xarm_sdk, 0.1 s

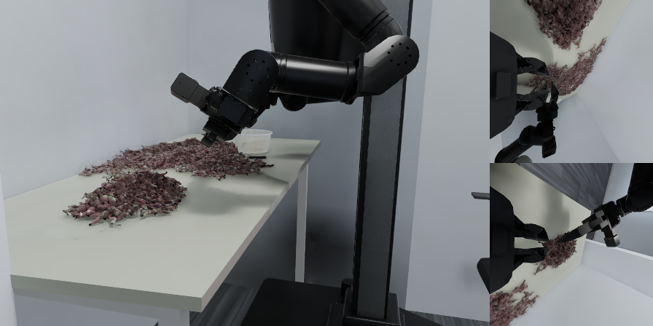R 232 92 125, 31 86 -40, 93 -19 31, 13. L 221 140 145, 47 -82 -32, -37 -51 77, 36. Camera -164 1203 304, 26 -94 -21, -96 -27 1
right.set_servo_cartesian([232.4, 92.1, 124.9, 142.6, -59.8, 111.6])
right.set_gripper_position(121)
left.set_servo_cartesian([221.1, 140.0, 144.7, 112.3, -33.2, 17.0])
left.set_gripper_position(328)

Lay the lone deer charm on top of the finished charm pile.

right.set_servo_cartesian([232.3, 93.2, 126.9, 142.2, -59.8, 112.1])
right.set_gripper_position(0)
left.set_servo_cartesian([221.1, 139.9, 144.6, 112.4, -33.2, 16.9])
left.set_gripper_position(322)
